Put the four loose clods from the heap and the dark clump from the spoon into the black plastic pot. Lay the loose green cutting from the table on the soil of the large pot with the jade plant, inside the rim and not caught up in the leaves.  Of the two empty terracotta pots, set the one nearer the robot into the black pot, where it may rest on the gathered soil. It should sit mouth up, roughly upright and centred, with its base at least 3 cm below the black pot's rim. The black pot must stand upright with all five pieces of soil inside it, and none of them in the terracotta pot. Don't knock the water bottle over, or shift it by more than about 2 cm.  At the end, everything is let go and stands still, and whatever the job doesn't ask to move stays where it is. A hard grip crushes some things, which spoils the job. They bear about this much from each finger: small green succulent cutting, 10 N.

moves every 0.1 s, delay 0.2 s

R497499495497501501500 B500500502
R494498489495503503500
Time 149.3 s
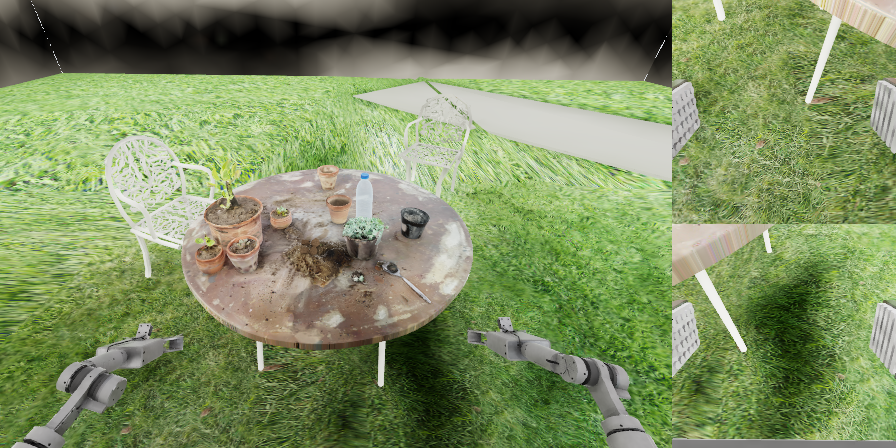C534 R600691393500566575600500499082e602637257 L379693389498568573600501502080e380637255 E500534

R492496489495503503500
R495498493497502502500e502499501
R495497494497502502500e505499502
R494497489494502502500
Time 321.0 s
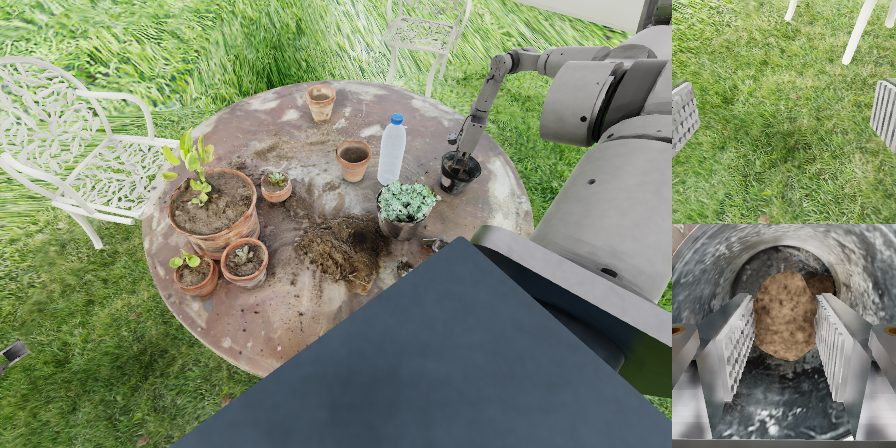C555 R593680428501600500531500595031e627562374 L319687288454568557579501562080e401631181 E464554

R500504500
R500504500
R500504500
R499504500
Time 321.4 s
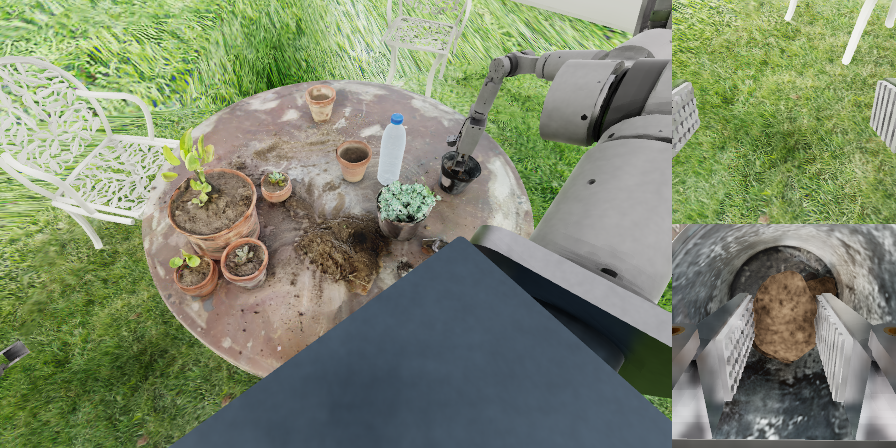C555 R593682428501600500531500595031e626563374 L319687288454568557579501562080e401631181 E464554

R499504500
R500504500
R500502500500499500514
R500500500500499500513
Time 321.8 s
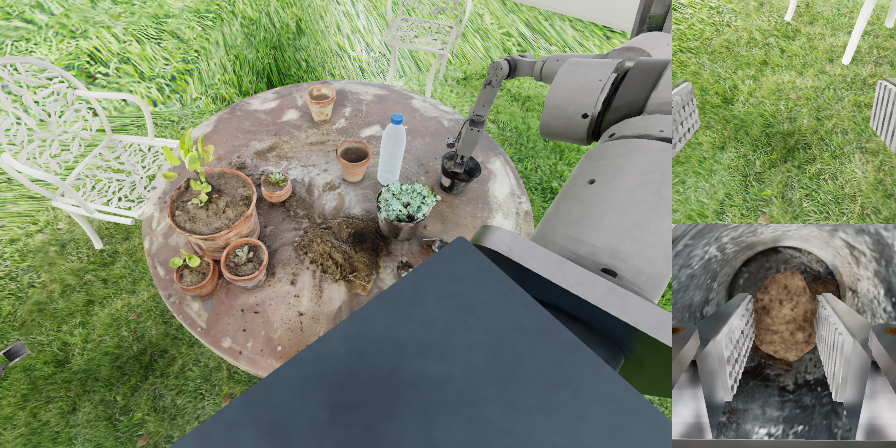C555 R593683428501600500531500595031e626565374 L319687288454568557579501562080e401631181 E464554

R500500500500500500511
hold
hold
hold
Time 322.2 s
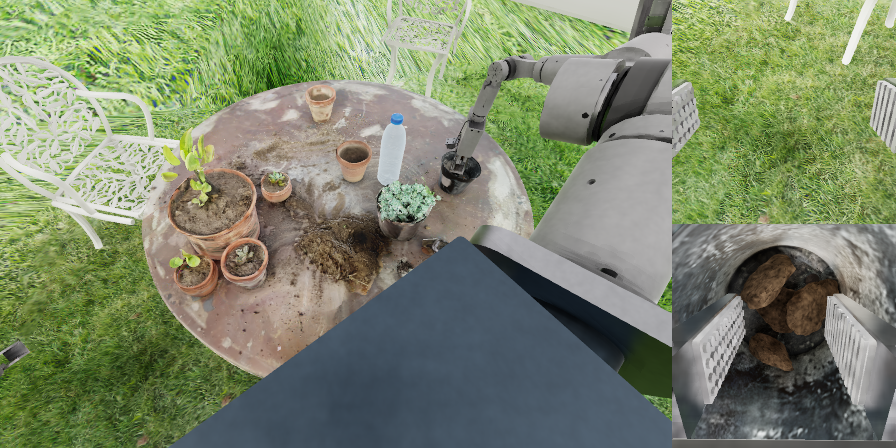C555 R593684428501600500531500595043e626565374 L319687288454568557579501562080e401631181 E464554

hold
hold
hold
hold
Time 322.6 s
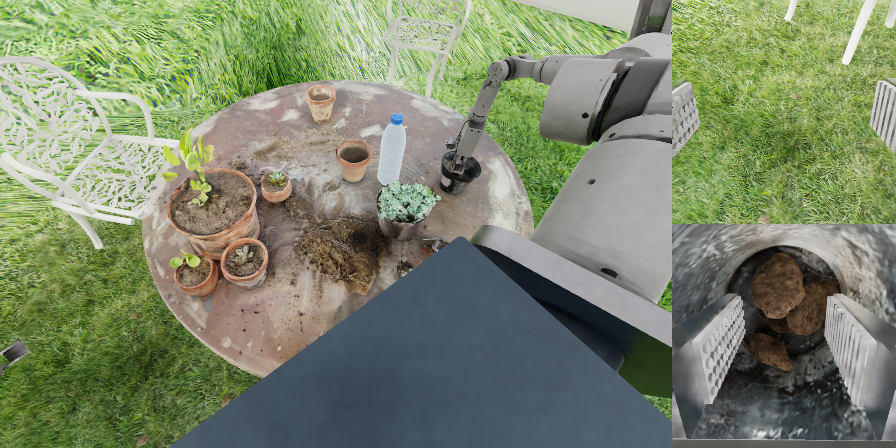C555 R593684428501600500531500595043e626564374 L319687288454568557579501562080e401631181 E464554

hold
R500494500
R500488500
R501485501
R501485500
R501486500
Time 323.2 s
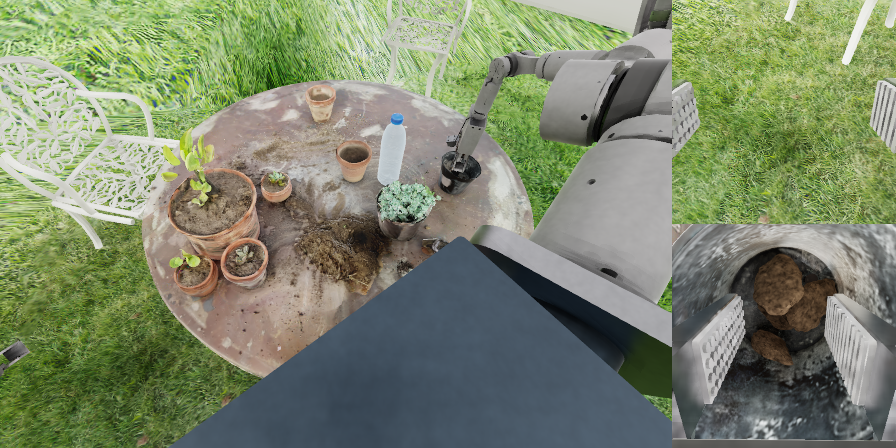C555 R593681428501600500530500595043e627562374 L319687288454568557579501562080e401631181 E464554

R501492500
R501492498500502500500
R500489495500505500500
R502487494500505500500
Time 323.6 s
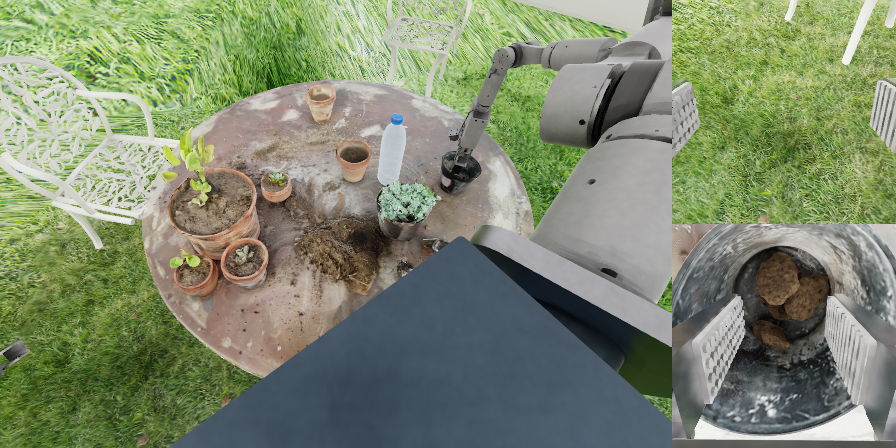C555 R593676428501600500531500595043e628557375 L319687288454568557579501562080e401631181 E464554

R502487493500505500500
R502487493500505499500
R502491495500503499500
R502496492500506500500
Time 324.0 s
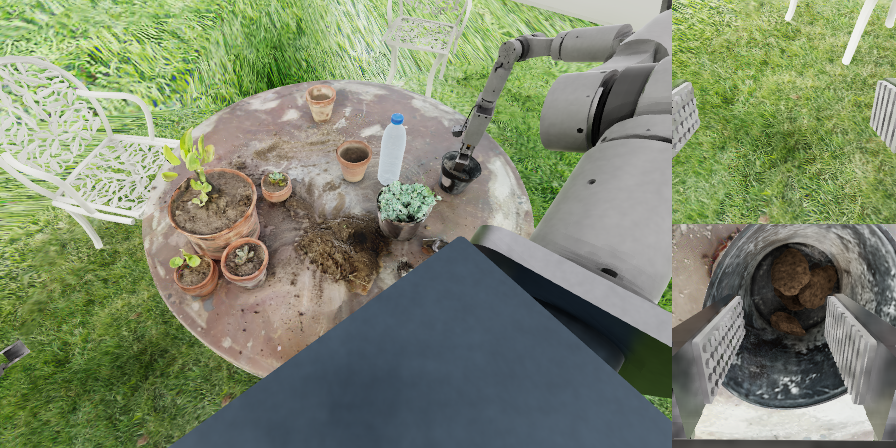C555 R593671425500600500539500592043e630551374 L319687288454568557579501562080e401631181 E464554

R502498488500510500500
R503498485500511499500
R502499489500507499500
R502500489499507500500e506499495
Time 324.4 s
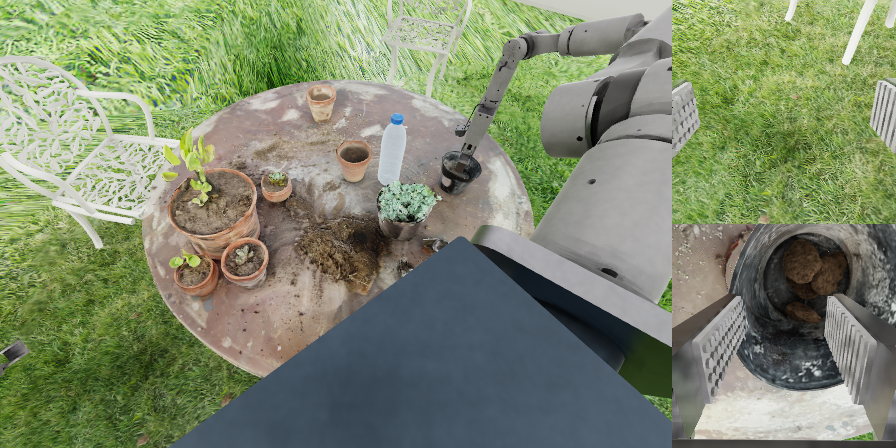C555 R593669421501600501549499587043e631546374 L319687288454568557579501562080e401631181 E464554

R501500487500510500500e507500493
R502500485500511500500
R503501489499507500500
R502500490500508500500
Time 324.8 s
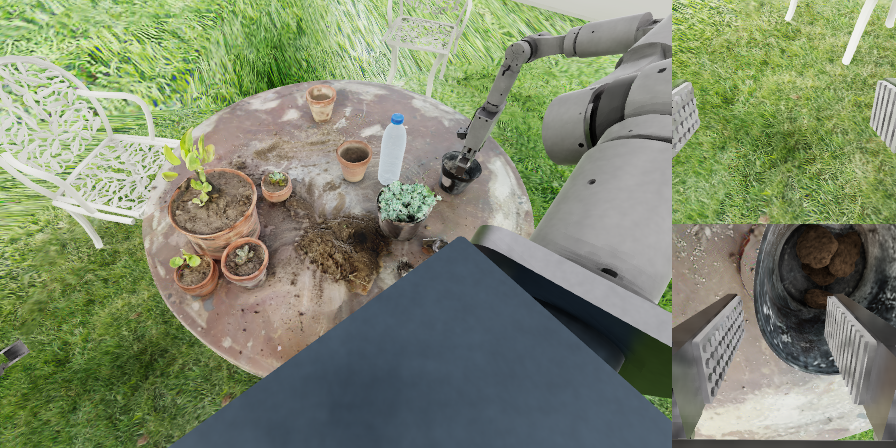C555 R593668416501600500561499580043e634544372 L319687289454568557579501562080e401631181 E464554

R501500487500511500500
R502501484499511499500
R502500490500507500500
R501500490500507500500
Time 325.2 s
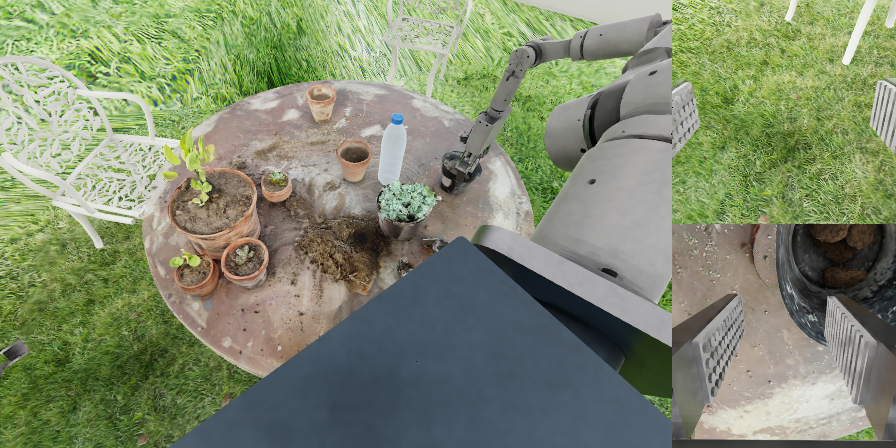C555 R594669411500600500572500570043e636543370 L319687289454568557579501562080e401631181 E465554

R501501487500511500500
R500500485500511500500
R500500490500507500500
R500500491500507500500
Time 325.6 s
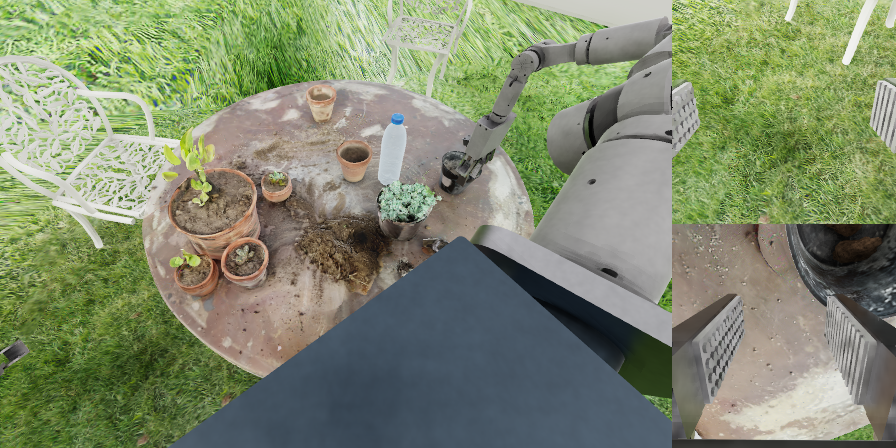C555 R594668407500600500581499559043e638543368 L319687289454568557579501562080e401631181 E465554

R499500487500511500500e509511488
R499500485500512500500e510514486
R498500491500507501500
R499500491500507500500
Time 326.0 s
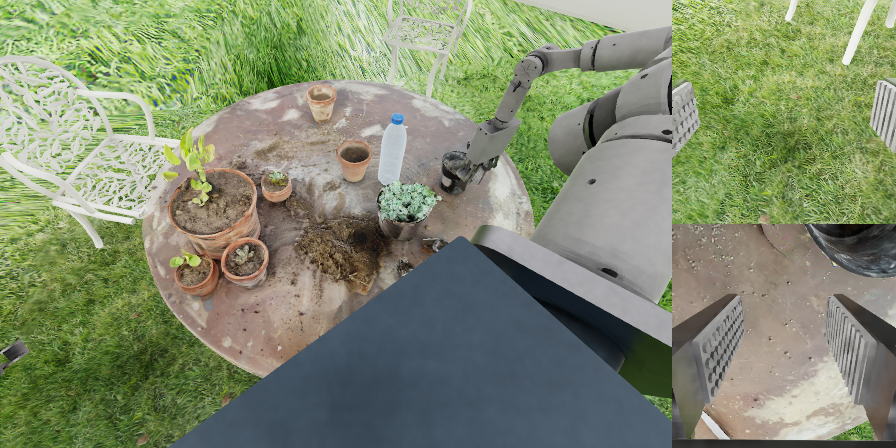C555 R594669402501600500588499547043e641545364 L319687289454568557579501562080e401631181 E465554

R498500488500510500500
R498500485500511500500e507512488
R499500491500507500500e506513489
R496500491500507501500
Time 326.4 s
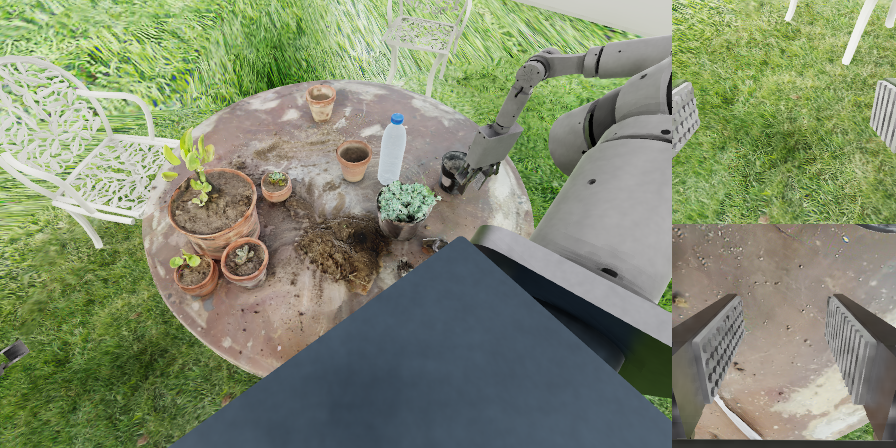C555 R593669397501600500594499535043e643548361 L319687289454568557579501562080e401631181 E464554

R497500488500511500500
R497500486500512500500
R498500491500507500500e504511491
R497501491500507500500e504513490
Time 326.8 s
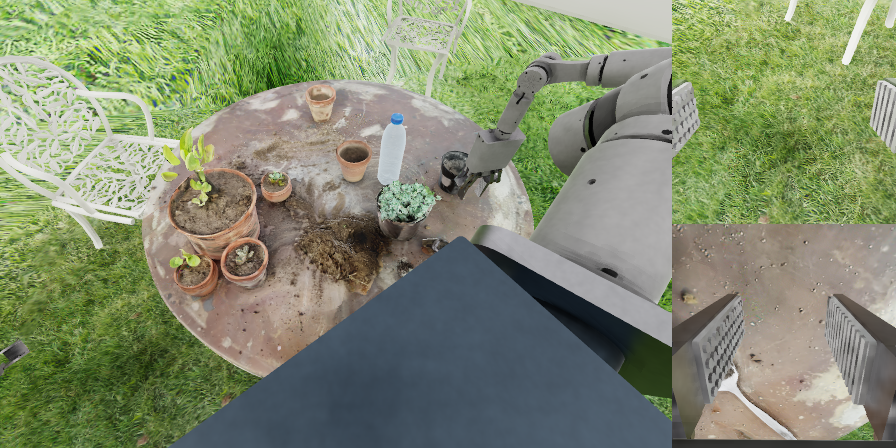C555 R592669392500600500598500521043e646551357 L319687289454568557579501562080e401631181 E464554

R495501489500510501500
R495500487500511500500
R497500491500508500500
R496500491500507500500e502511492
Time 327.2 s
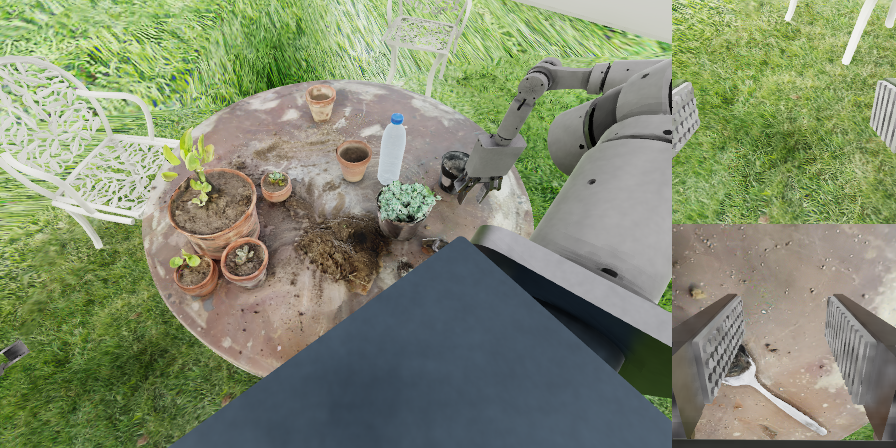C555 R591669388501600500600499507043e648555354 L319687289454568557579501562080e401631181 E464554

R496501489500511500500e502513490
R493502488500512501500
R496501492500507500500
R495501492500507500500
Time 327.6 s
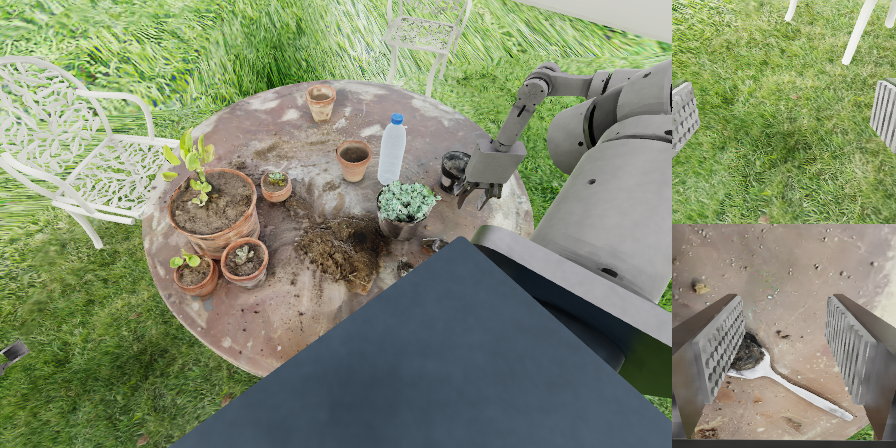C555 R590669383501600500600499492043e648559351 L319687289454568557579501562080e401631181 E464554

R494502490500510500500
R493503488500511500500
R495502493500507500500
R495502493500507501500e500511493
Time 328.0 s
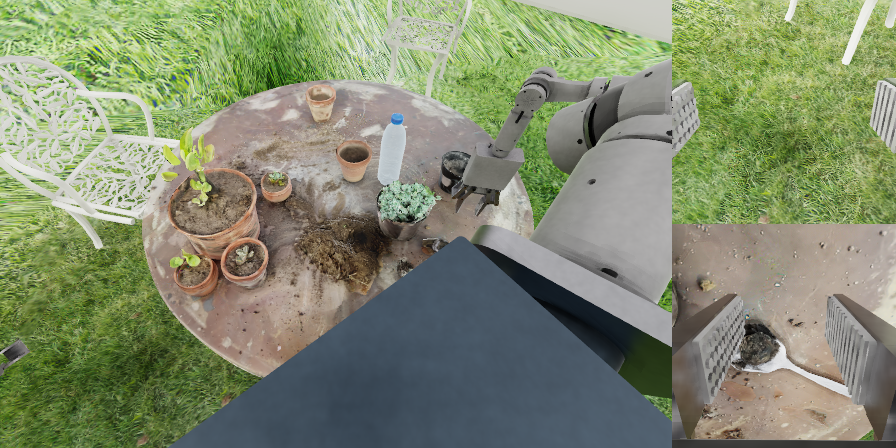C555 R588670380501600500598499479043e649561349 L319687289454568557579501562080e401631181 E464554

R494503490500511500500e500514492
R491504488500512500500
R493502494501507501500
R492501493500507501500
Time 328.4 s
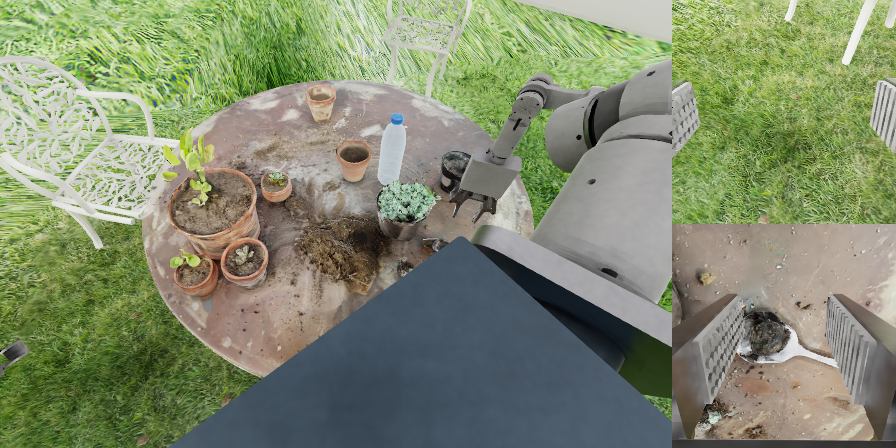C555 R586671376501600500594499465043e648566347 L319687288454568557579501562080e401630181 E464554

R492504492500510500500
R491503491500510500500
R493503494501507500500 L500503500e502488502
R492502493500507500500 L500502499
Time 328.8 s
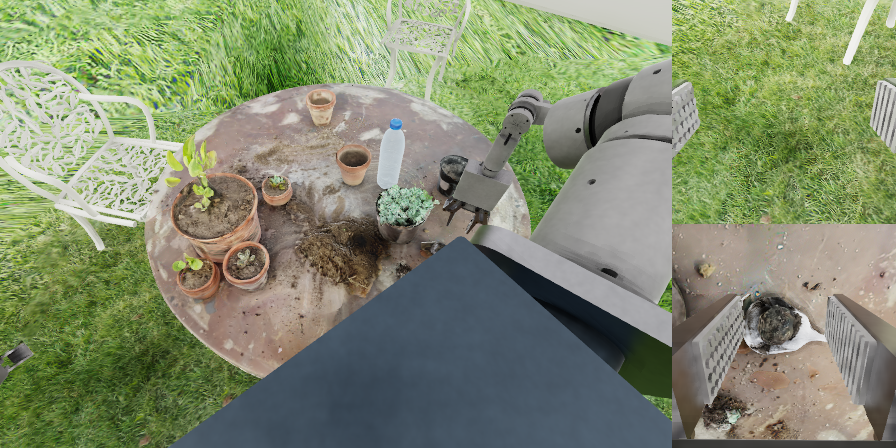C555 R584676373500600500588500452043e647572344 L318689292455568558580502561080e399629185 E464554

R494504494500508500500 L500504500
R493503493500507501500 L500504500
R495503495500506500500 L500504501
R495502495500505500500 L500503500
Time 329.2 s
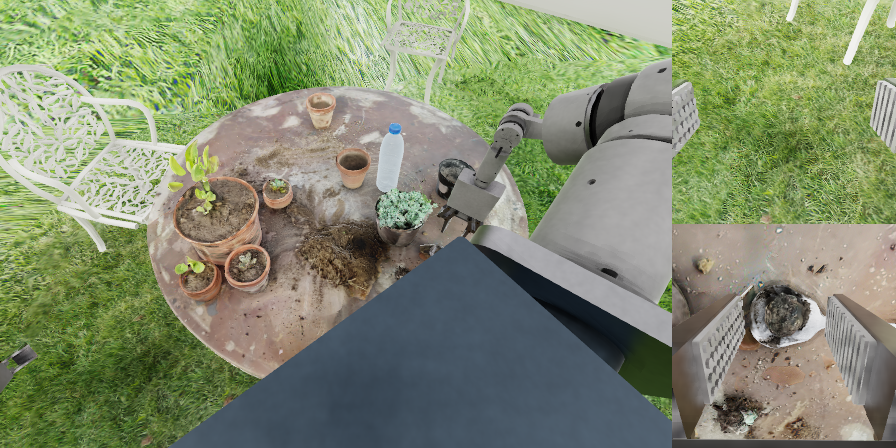C555 R583682368501600500581500442043e646579339 L319693292455568558580502560080e399630184 E464554

R495502496500505500500 L500503500
R496503496500504500500 L500502500
R496503497500503500500
R498503498500503500500
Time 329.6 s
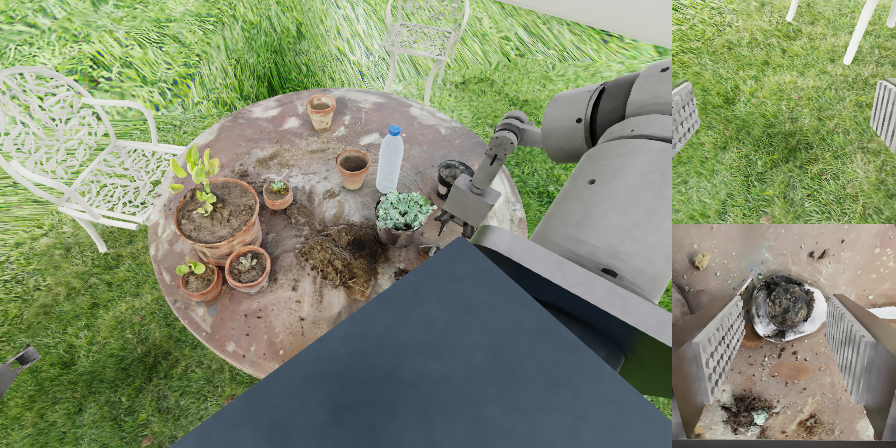C554 R582682369501600500577500436043e646580341 L320693292455568557579501561080e402628186 E464554

R498503498e500501501
R498503498500503500500e500501502
R498502498
R498502498500502500500
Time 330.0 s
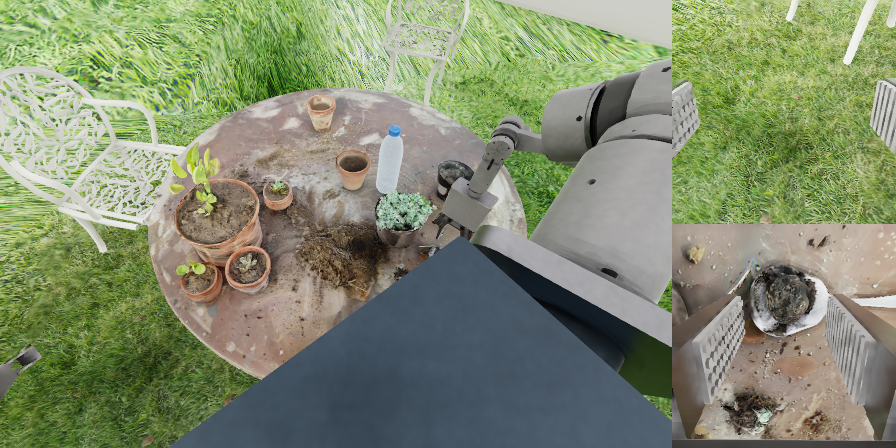C554 R581684368501600500575500433043e645582340 L320694292455568557579502561080e402628186 E464554

R498503498500503500500
R498503498
R498503498500502500500
R498502498500503500500
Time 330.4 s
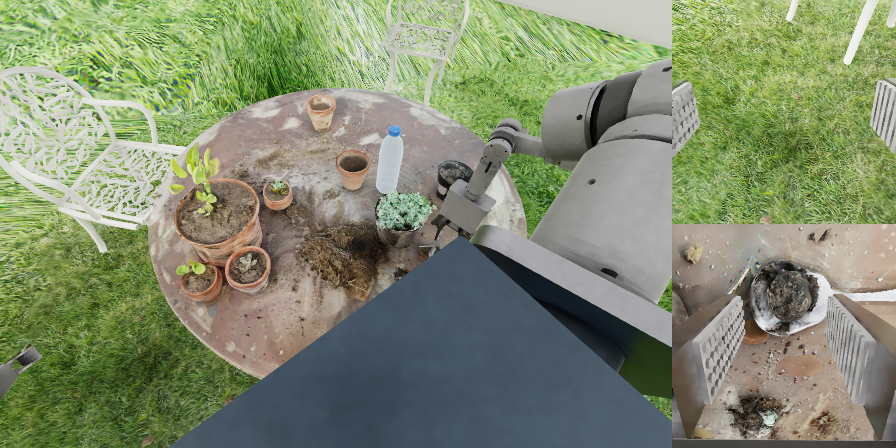C554 R580686368501600500572500431043e644584340 L320694292455568557579502561080e402628186 E464554

R498502498
R498503498500502500500
R498502499
hold
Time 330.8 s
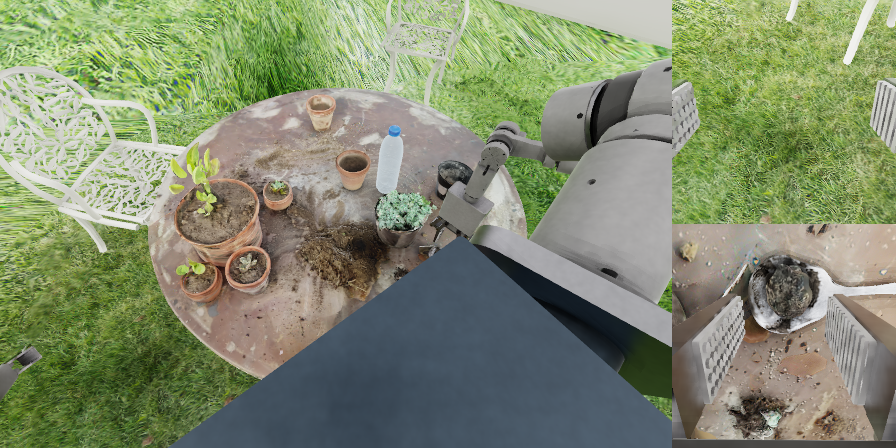C554 R579687367501600500570500428043e643585339 L320694292455568557579501561080e402628186 E464554

hold
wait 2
R501505500500499500500
R502510500500498501500
R502511499500497501500
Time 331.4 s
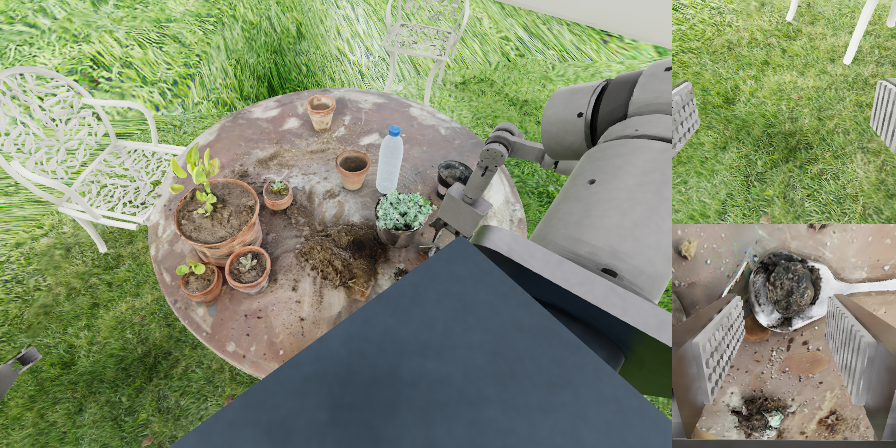C554 R579688367501600500569500428043e643586338 L320694292455568557579501561080e402628186 E464554

R502510499500497500500
R501509499
R501508499500498500500
R501507500500497500500
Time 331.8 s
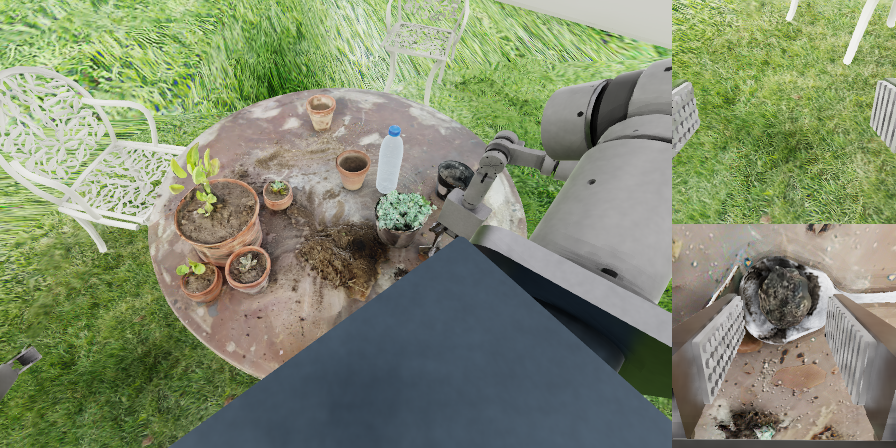C554 R580692366500600500572500430043e643587337 L320694292455568557579501561080e402628186 E464554

R500504500
R500504500
R500505500
R500505500
